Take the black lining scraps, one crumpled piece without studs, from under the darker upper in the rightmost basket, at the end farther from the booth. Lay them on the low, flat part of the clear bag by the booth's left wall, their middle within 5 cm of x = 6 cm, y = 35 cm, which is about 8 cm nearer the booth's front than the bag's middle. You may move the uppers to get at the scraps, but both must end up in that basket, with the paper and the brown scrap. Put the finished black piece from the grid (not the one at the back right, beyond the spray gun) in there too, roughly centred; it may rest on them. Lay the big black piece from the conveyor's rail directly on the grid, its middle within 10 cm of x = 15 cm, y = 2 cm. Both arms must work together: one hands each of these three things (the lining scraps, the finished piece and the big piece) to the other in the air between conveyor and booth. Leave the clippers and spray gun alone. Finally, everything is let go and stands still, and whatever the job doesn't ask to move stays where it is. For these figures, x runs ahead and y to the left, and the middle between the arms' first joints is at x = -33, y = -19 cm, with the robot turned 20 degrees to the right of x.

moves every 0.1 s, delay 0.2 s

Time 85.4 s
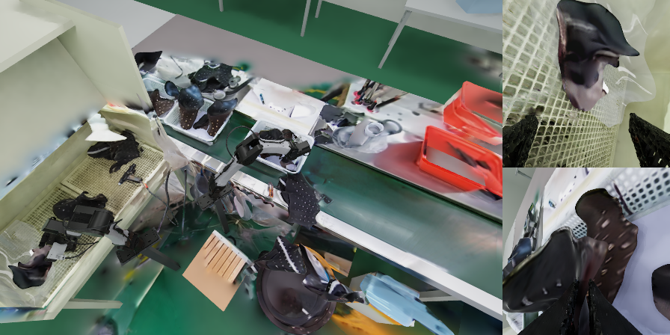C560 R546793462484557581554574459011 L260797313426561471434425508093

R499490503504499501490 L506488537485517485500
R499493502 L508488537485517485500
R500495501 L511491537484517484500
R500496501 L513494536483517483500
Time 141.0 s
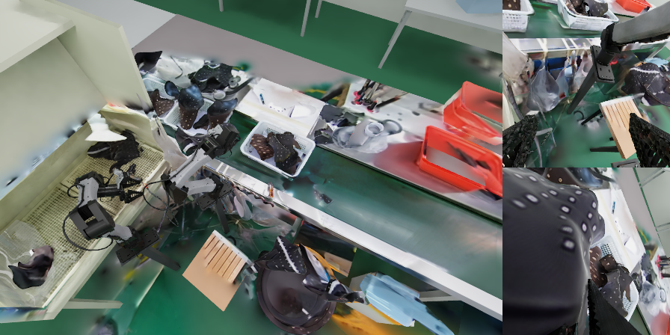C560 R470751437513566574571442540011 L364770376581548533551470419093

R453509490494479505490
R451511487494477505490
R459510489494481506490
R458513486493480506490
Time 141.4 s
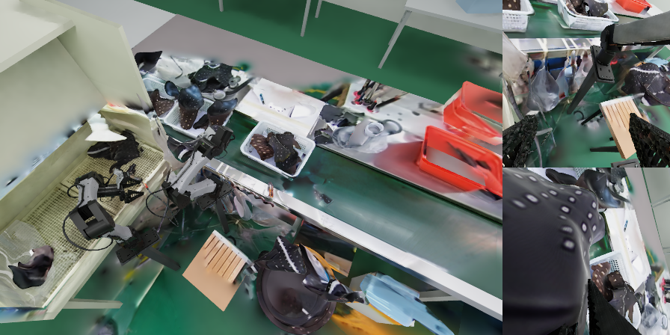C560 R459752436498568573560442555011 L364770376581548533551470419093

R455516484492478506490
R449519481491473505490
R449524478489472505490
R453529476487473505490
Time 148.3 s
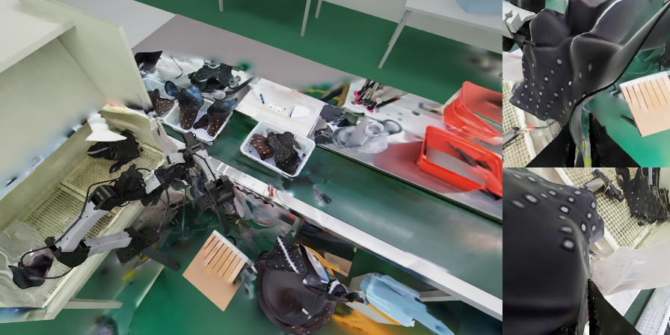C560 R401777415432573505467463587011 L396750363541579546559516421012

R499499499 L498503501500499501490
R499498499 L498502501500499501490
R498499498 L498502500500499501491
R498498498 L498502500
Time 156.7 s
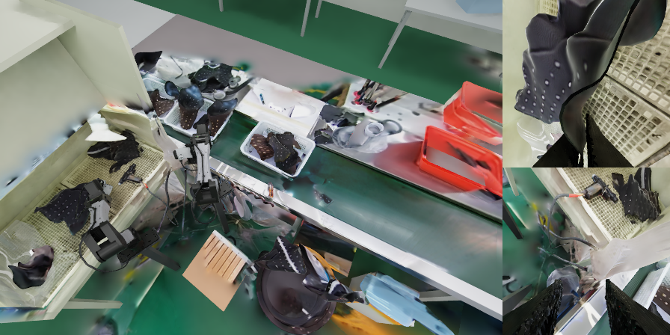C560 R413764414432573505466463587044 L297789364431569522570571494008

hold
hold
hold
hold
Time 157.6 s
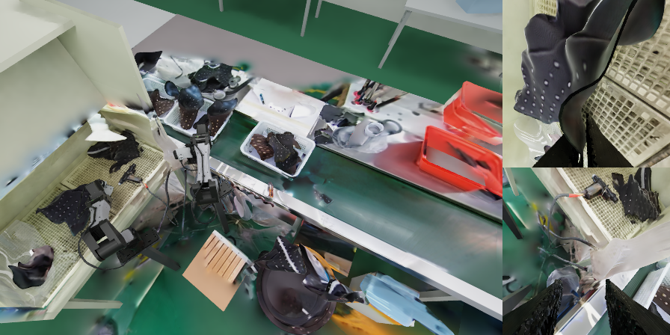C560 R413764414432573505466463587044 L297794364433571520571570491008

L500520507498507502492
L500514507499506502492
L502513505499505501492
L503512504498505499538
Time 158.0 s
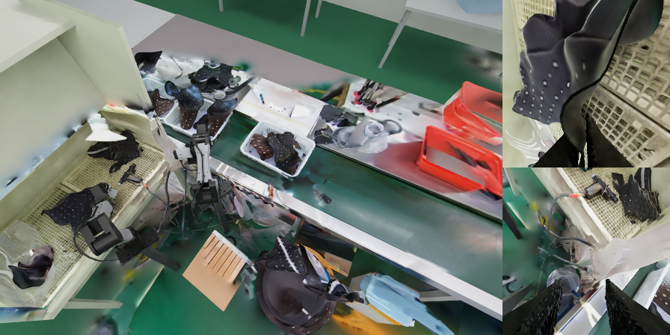C560 R413764414432573505466463587044 L297801364432571520570571488008

L505511503497505498538
L506510501497505497527
L506507501497505497500
L506507501497505497500
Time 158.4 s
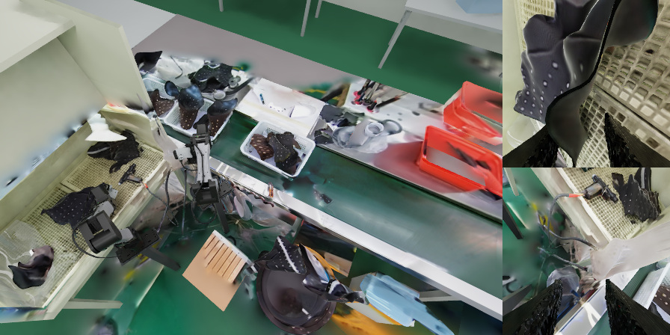C560 R413764414432573505466463587044 L296802365431569521569572488045

L507508500497504497500
L507508500497504497500
L511501498498503497500
L516492497498502498500
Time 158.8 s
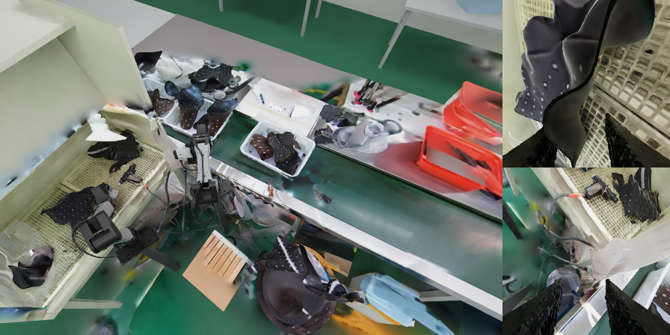C560 R413764414432573505466463587044 L296803365431569521568572487046

L523481494
L526472490
L524463486500497499500
L521457484499494500500
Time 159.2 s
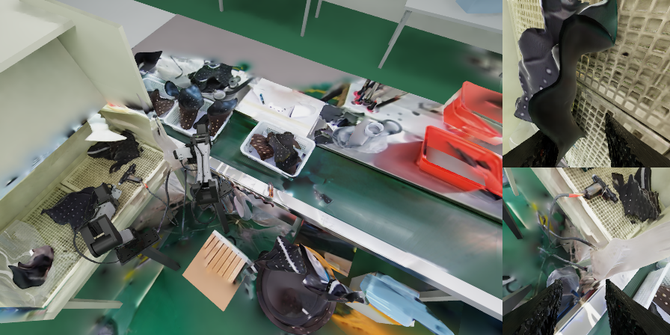C560 R413764414432573505466463587044 L303800366434571525569570480046

L517453483499493500500
L516454481497493500500
L509468480497492500500
L504482481497493500500
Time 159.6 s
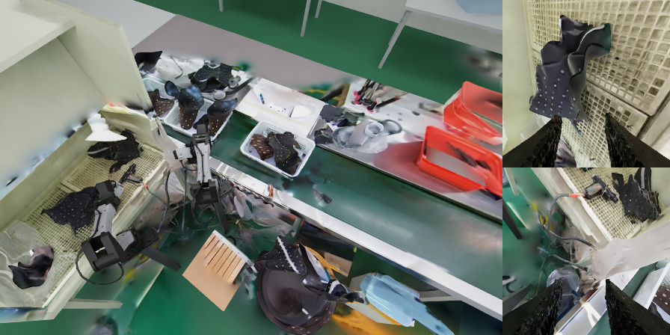C560 R413764414432573505466463587044 L309789366435571528568570481046

L500493482497493500500
L499492486498494501500
L497490490500494502500
L497489492501494502500
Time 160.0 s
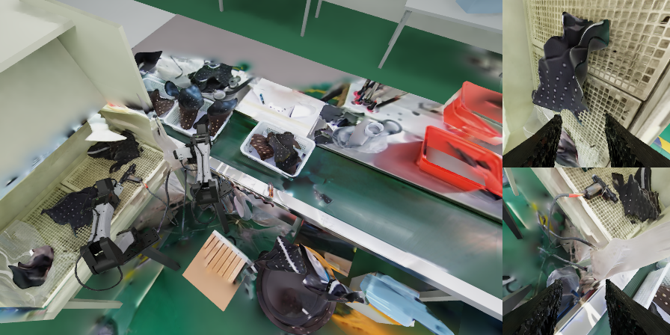C560 R413764414432573505466463587044 L312785363436573524570568479046

L497489495502496502500
L497491497502497502500
L498495498
hold
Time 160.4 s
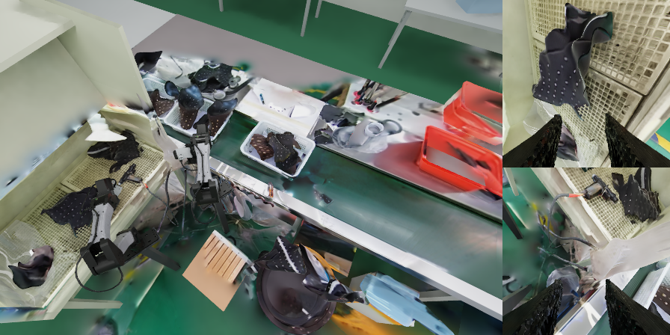C560 R413764414432573505466463587044 L311783361434572522570570483046

hold
hold
hold
hold
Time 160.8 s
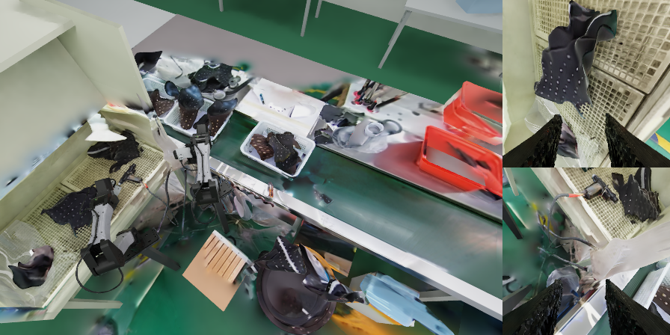C560 R413764414432573505466463587044 L311782361433571521570570484046

hold
hold
hold
hold
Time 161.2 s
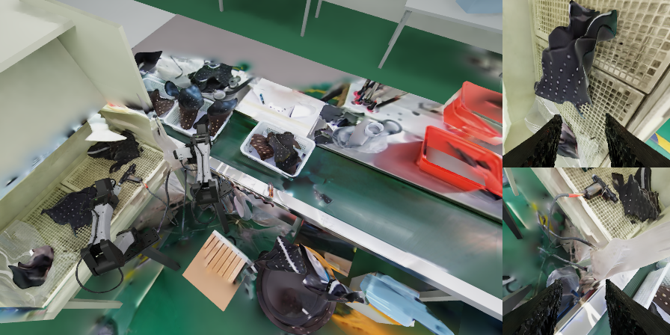C560 R413764414432573505466463587044 L311782361433571521570570484046

hold
hold
hold
hold
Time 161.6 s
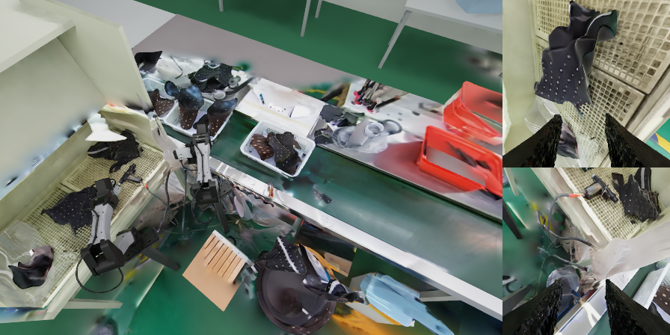C560 R413764414432573505466463587044 L311782361433571521570570484046

hold
hold
hold
hold
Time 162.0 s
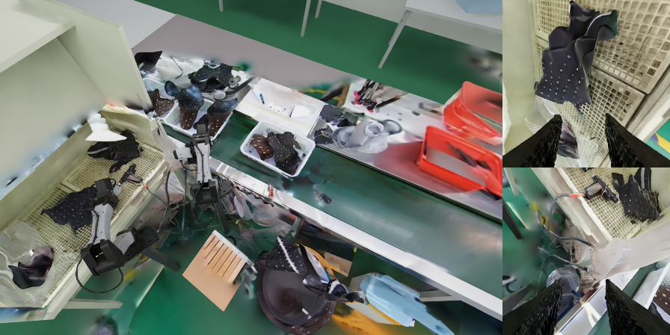C560 R413764414432573505466463587044 L311782361433571521570570484046

done
